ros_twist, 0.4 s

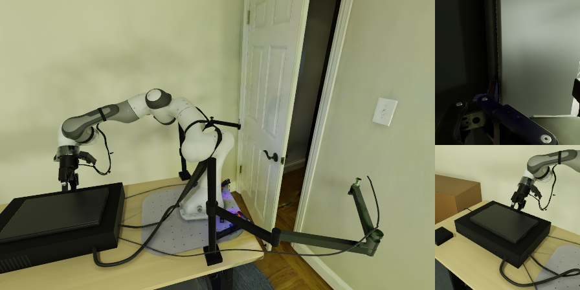R 118 629 127, -69 -2 -72, -72 0 69, 83. Camera -830 206 740, 87 -26 -43, -28 -96 0

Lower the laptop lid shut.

twist: {linear: {x: -0.007, y: 0.001, z: 0.050}, angular: {x: 0.00, y: -0.01, z: -0.01}}
gripper: {position: 0.083}
